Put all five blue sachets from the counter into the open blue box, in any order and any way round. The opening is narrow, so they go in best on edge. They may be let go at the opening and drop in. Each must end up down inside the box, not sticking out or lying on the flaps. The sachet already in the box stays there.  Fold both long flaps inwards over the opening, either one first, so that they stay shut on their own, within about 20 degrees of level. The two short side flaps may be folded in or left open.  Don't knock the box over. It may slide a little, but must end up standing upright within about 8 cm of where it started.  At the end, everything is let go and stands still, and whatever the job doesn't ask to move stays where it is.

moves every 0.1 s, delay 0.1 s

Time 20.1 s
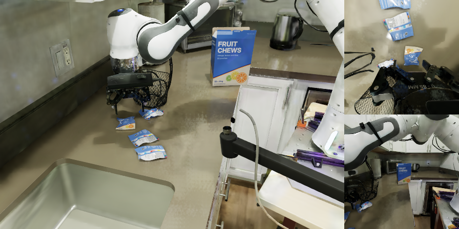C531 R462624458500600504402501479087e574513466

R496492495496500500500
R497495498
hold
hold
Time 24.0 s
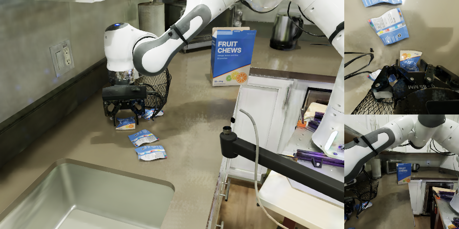C531 R458635456500600500401500485067e569521465

R501501499500500499460
R502503499500500499460
R502503499500500499460
R502503499500500499460
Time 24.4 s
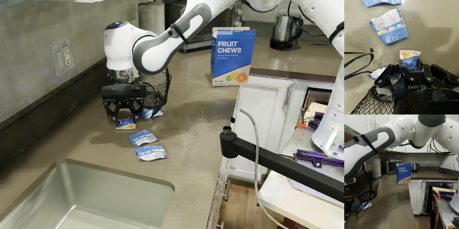C531 R458634457500600500401500485056e569520465

R502503499500500499460
R502503499
R502503499
R502503499
R502503499
R503494499
R505484499501500500490
R516470501507501501490
R527455502513501503490
R548443509523502504490
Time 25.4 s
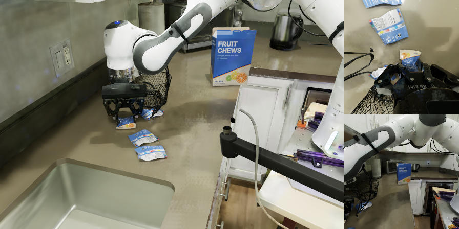C531 R459631457499600504401499486056e571515463

R567438515531503505490
R581436525533504504490
R589436532532504503490
R589437540529504502490
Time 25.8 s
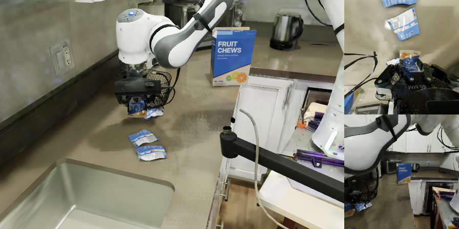C531 R472618460496596528401500487056e580500456

R588438546526505501490
R586442551525505500490
R584444553524505500490
R582447554524505499490
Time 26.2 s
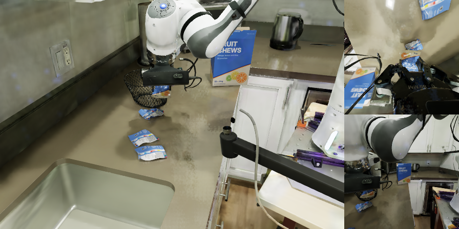C531 R495602475497584554400501492056e599483446

R580449554524505499490
R579451554524505499490
R578452553524504500490
R577452553523504500490
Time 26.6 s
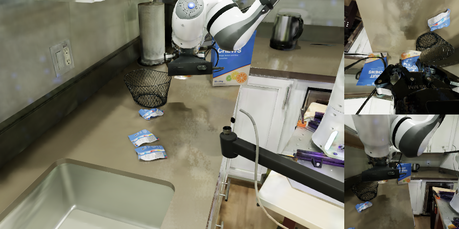C531 R515589491500570572400503498056e614476439

R577451554523504500490
R576451554523504500490
R575451554523504500490
R574452553523503500490
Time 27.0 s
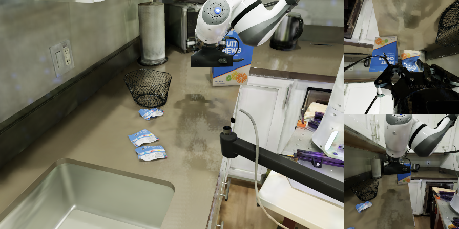C531 R532579506503555584400503502056e626474433

R573453553523503500490
R573453554523503500490
R572453554522503500490
R569455554521503500490
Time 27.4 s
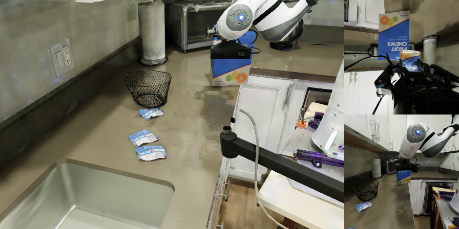C531 R554566525505533594400502505056e638473426

R566457554521503500490
R553465549517503500490
R541472544514502499490
R526480537509502499490
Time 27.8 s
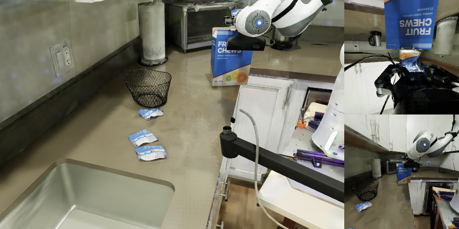C531 R568557539507518598400500507056e643474423

R517485533507501499490
R509490526504501499490
R503493521
R500495515
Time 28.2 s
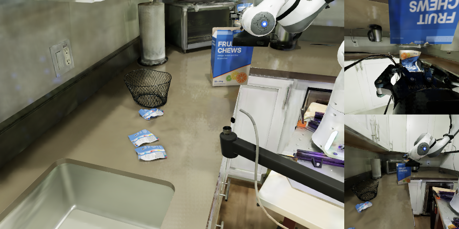C531 R574554548508511599400500508056e643474424

R498495511
R499496509
R500495508
R500495507
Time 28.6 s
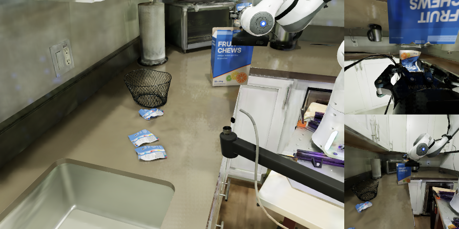C531 R574554549508511599400500508056e642474425

R500495507
R500496506
R500497504
R500499502
